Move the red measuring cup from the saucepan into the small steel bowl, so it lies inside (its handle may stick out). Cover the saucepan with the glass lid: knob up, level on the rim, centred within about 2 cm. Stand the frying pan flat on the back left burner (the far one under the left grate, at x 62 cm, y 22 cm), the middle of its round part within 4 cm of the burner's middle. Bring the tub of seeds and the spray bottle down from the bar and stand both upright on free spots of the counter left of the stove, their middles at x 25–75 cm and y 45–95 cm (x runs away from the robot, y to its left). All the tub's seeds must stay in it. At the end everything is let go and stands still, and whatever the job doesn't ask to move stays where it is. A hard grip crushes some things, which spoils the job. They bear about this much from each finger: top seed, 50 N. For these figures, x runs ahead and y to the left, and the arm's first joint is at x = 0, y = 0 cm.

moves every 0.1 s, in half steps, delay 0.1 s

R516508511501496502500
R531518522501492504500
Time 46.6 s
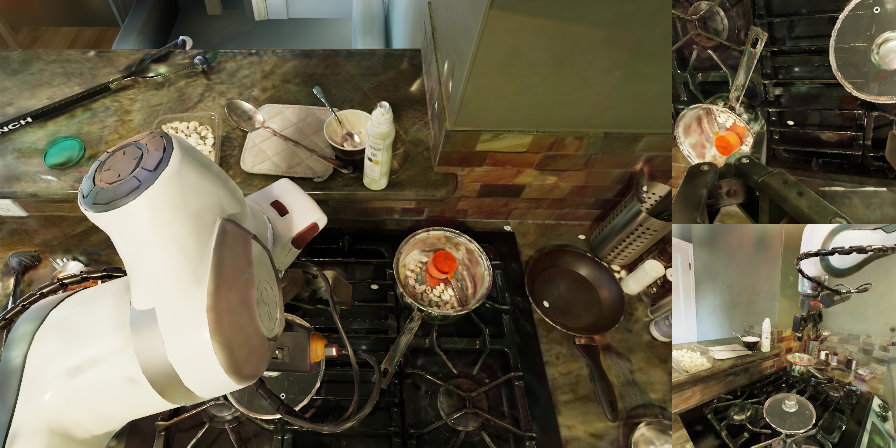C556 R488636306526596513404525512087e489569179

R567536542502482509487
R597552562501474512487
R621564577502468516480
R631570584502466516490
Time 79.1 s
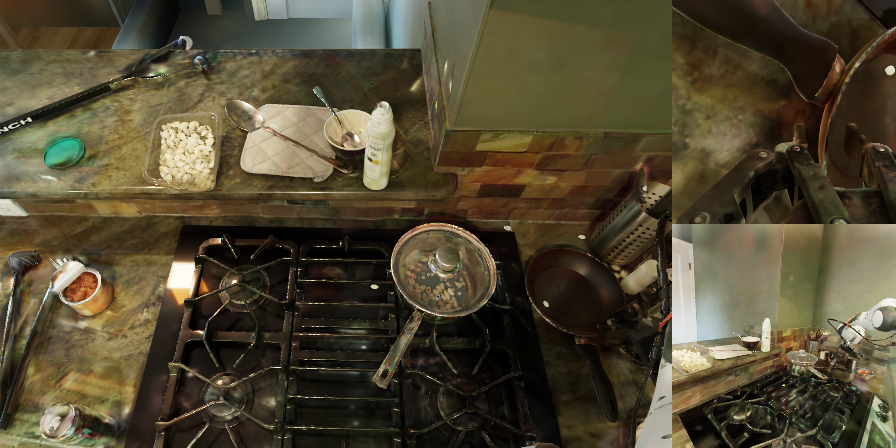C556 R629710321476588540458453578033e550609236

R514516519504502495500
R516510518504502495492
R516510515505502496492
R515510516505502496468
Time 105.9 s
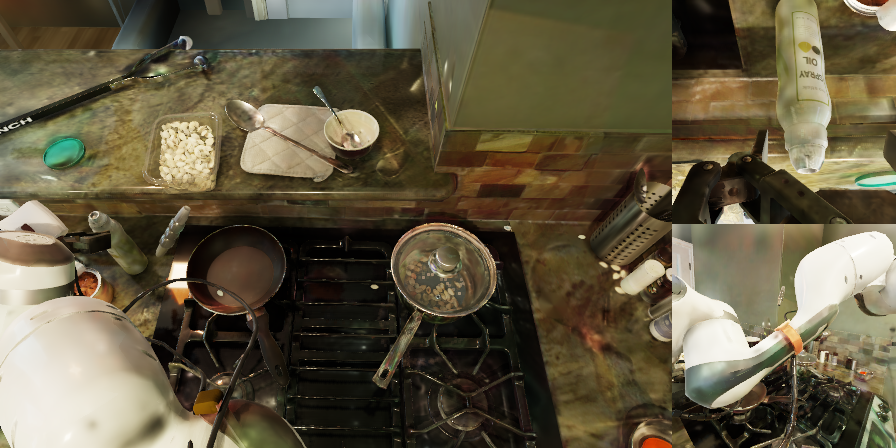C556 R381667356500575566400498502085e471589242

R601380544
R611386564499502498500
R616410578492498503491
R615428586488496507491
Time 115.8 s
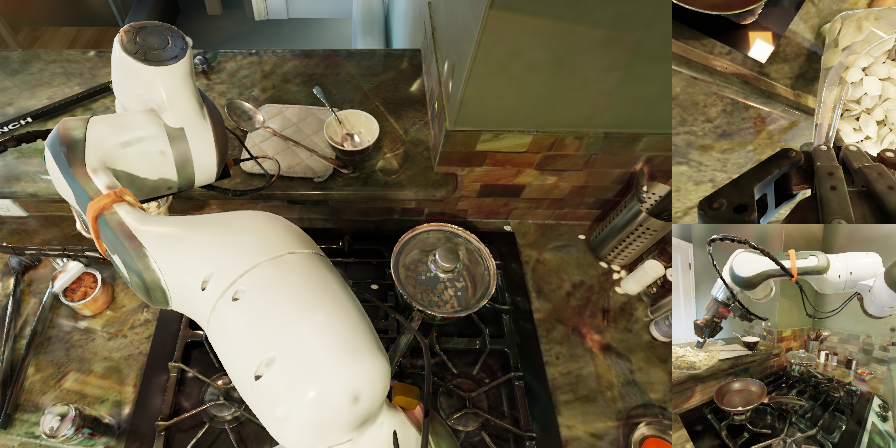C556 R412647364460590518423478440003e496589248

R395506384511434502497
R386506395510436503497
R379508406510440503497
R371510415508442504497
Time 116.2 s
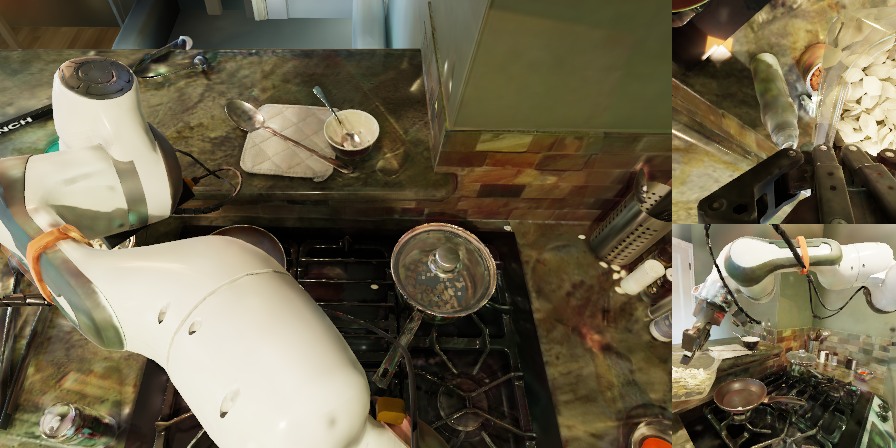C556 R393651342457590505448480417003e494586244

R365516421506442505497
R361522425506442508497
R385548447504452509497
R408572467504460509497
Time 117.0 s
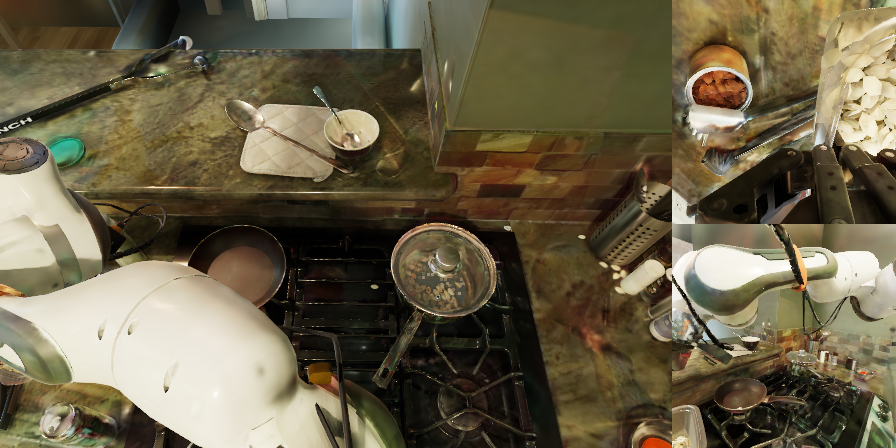C556 R372675321458590489477477405003e488593252

R485626526510494507497
R482622523510494507497
R480608523510496507497
R478596524510496507497
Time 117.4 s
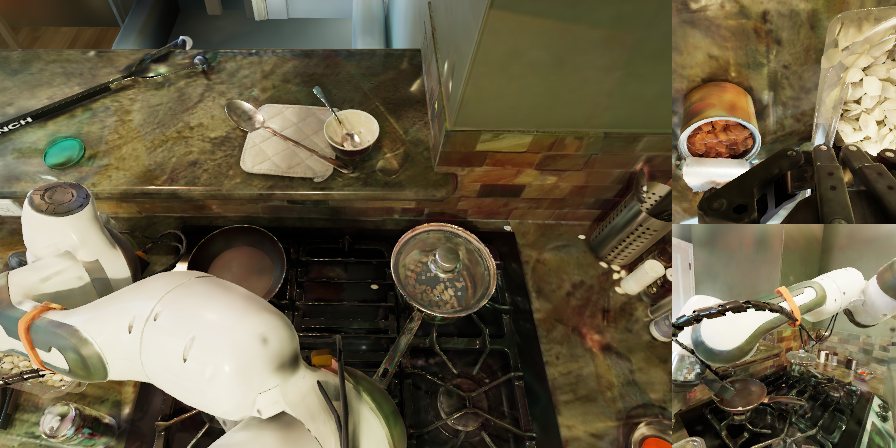C556 R373692321458590488477477405003e488598256

R476578528510496507497
R476564531510496507497
R476546531513496508497
R476534531512494506497
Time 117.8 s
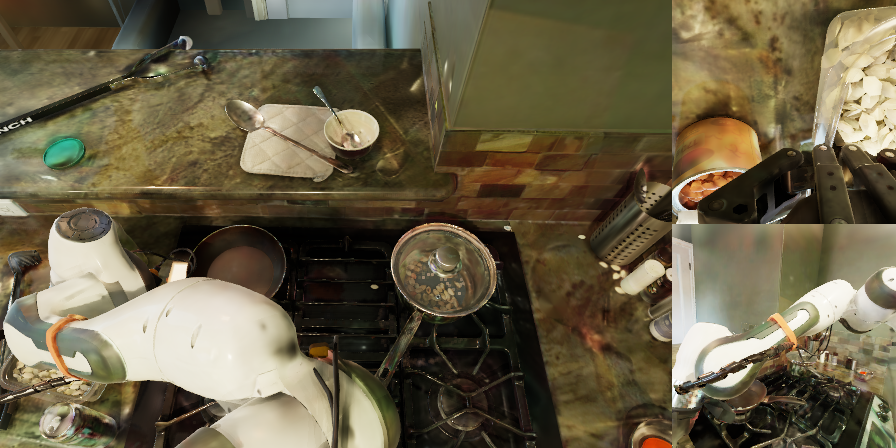C556 R373704320457590488477476406003e488602259

R477518530512494506497
R477508530512494506497
R476502531512496506497
R476500531512496506497
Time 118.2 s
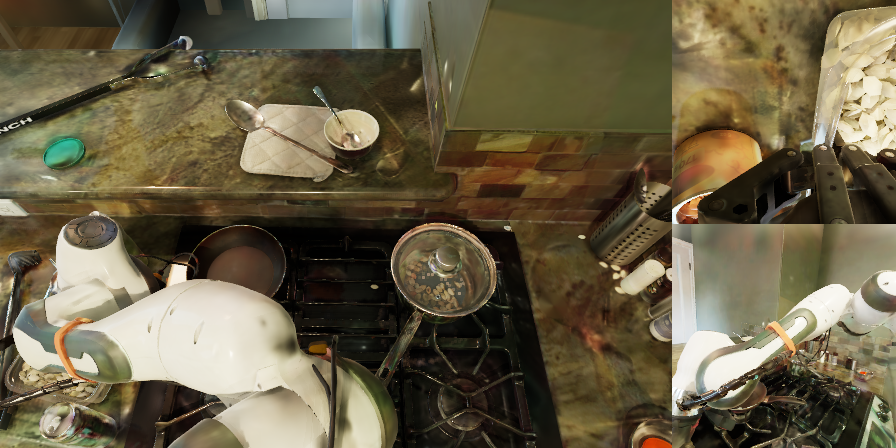C556 R373706320457589488477477405003e487604260

R477500530512496506518
R477500530511496504518
R481500524508496504517
R486504518505496504507
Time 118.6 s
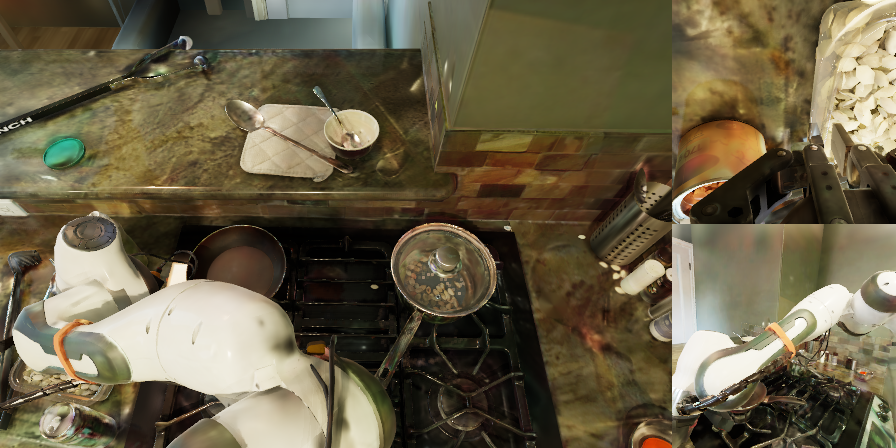C556 R371705323455589492479480404021e487604260

R491506514
R496506508
R501504504
hold
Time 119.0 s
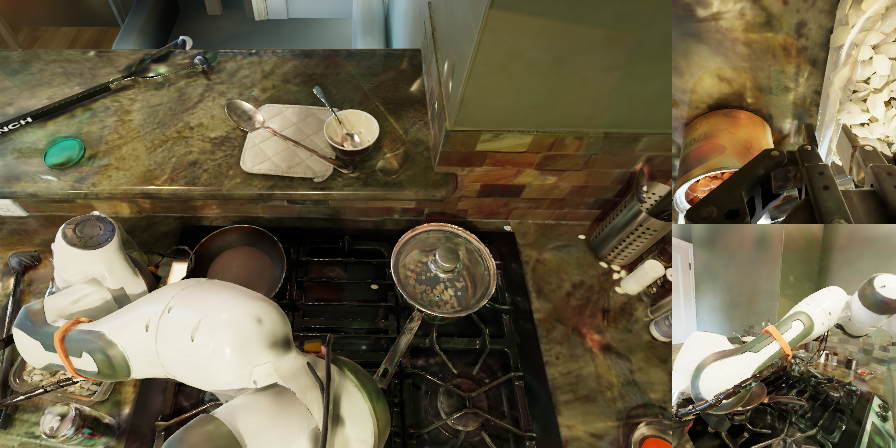C556 R370706324454589492480481404021e486606261

hold
R502498496
R502498496
R502498496
R502498496
R502498496
R502498496
R502498496
R510480497
R520464500
R532432499
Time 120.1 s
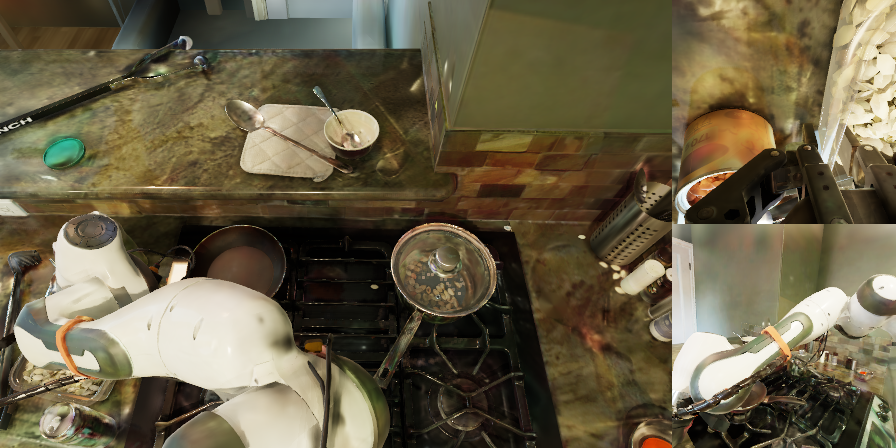C556 R370705325454588493480481404021e487604261

R544404495
R543374480498500497530
R540356463496500495530
R529352448496498495540
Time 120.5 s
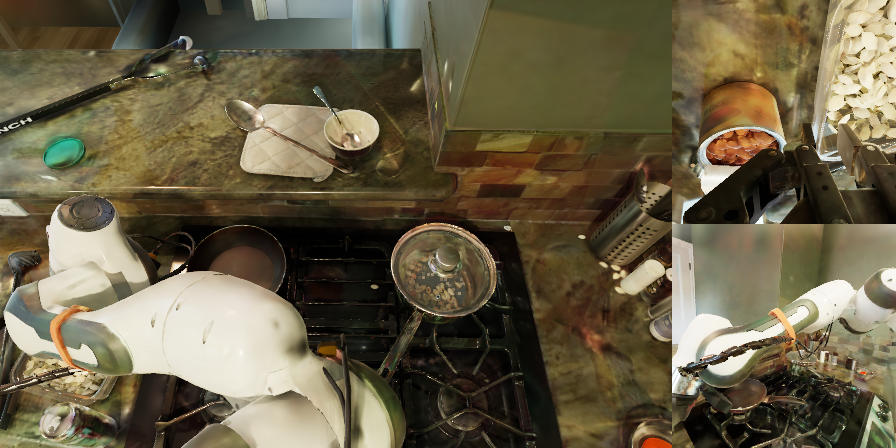C556 R373687326453588493479482404038e490598256

R524356439496498495540
R522384446496500495540
R523412455498500494535
R523452468496500495525
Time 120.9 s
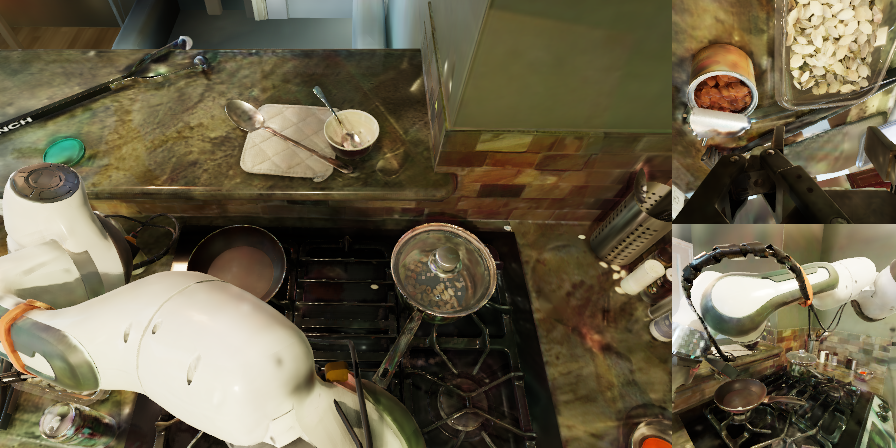C556 R373670321453588493480482404072e492591249

R522480476496502495515
R520496483495502496506
R518502484494502499500
R515500486
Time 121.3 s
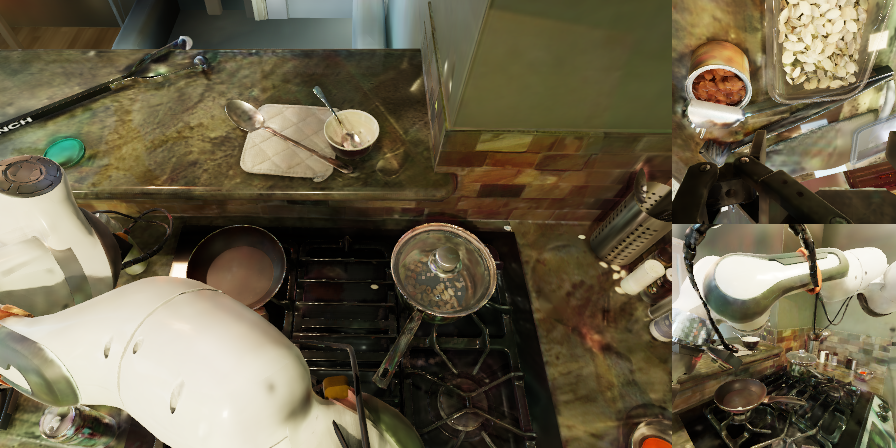C556 R374668319454589494480483403087e492588246

R513498488
R513496490
R508494491
R505496494
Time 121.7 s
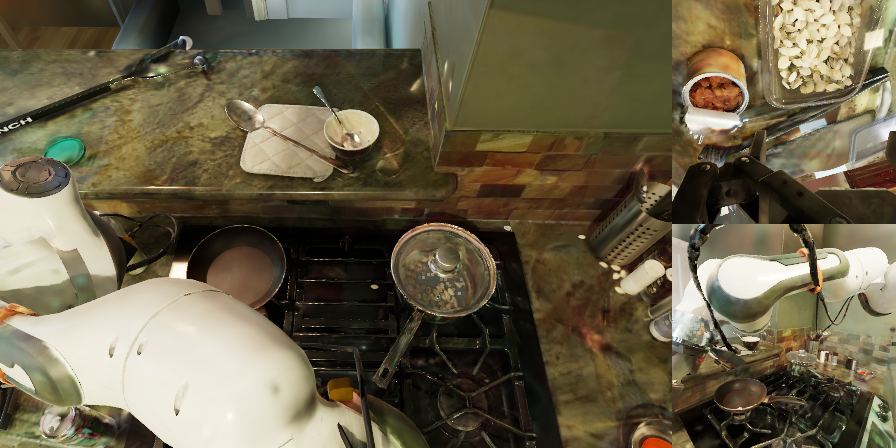C556 R375668318454588492479480404087e493587245

R502496496
hold
hold
hold
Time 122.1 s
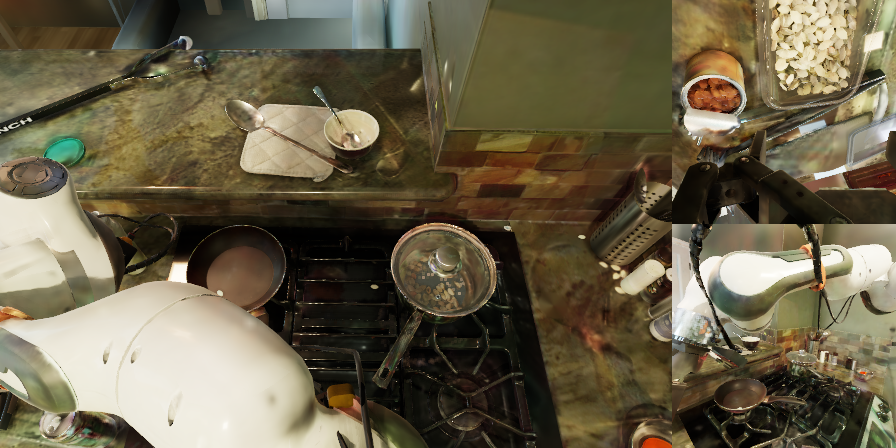C556 R376667317455589492479481404087e493586244

hold
hold
hold
hold
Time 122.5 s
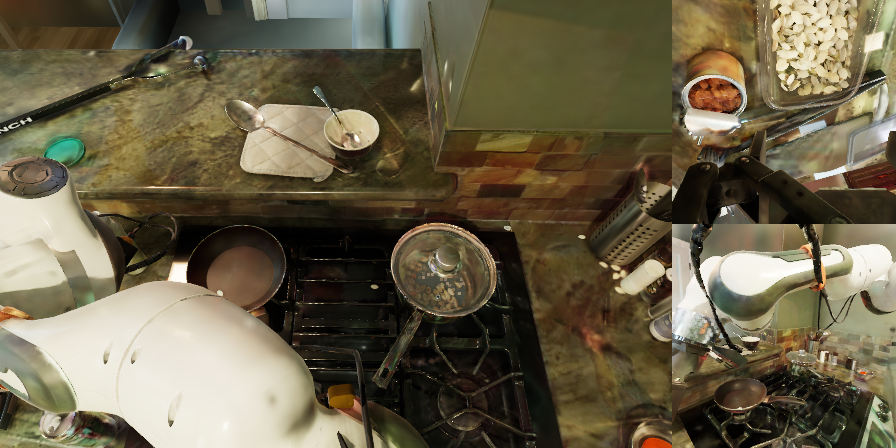C556 R376667318455589492479481404087e493586244

hold
hold
hold
hold
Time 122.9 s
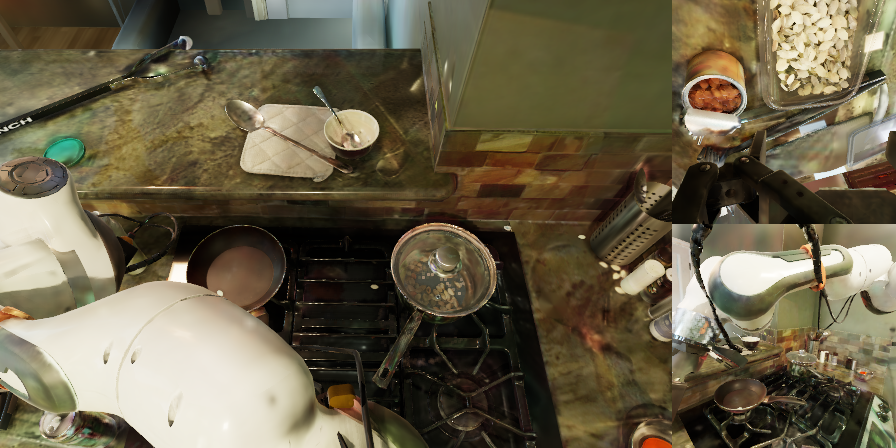C556 R376667318455589492479481404087e493586244

hold
hold
hold
hold
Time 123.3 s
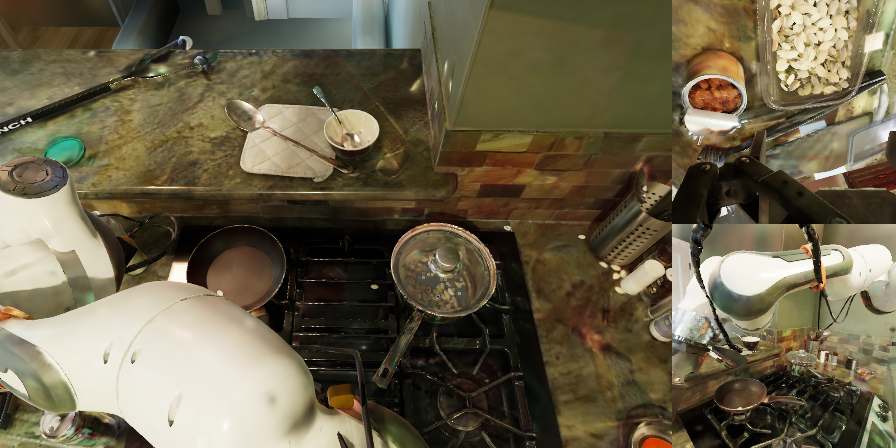C556 R376667318455589492479481404087e493586244

done
